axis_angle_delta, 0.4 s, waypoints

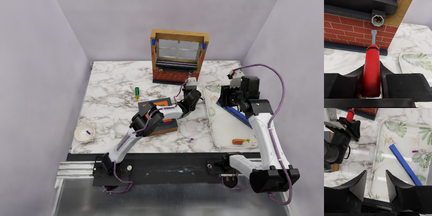R 286 -278 235, 73 15 -66, 20 -98 -1, 43. L 467 -144 87, 98 -10 -14, -8 -98 18, 19. Camera -167 47 949, 50 -1 -87, -2 -100 0

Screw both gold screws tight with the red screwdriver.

right position: 0.0 0.0 0.0; gripper: 4.2
left position: 0.7 -1.8 3.1; rotation: -1.00 -0.01 0.09 28.1; gripper: 0.0
